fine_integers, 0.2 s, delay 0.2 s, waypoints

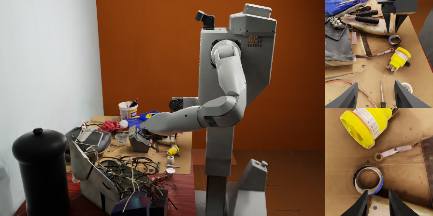R 285 56 62, 1 34 -94, 100 1 1, 26. L 349 269 175, -5 -82 -58, -100 6 1, 45. Camera 90 1793 901, 14 -93 -34, -99 -15 0
28511,5572,6151,-20225,-20546,-3661,2599,34887,26882,17468,15866,-16844,8162,4542

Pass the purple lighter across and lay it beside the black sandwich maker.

28258,4278,7571,-20234,-20474,-3545,4434,34881,26820,17516,15805,-16897,8134,4628
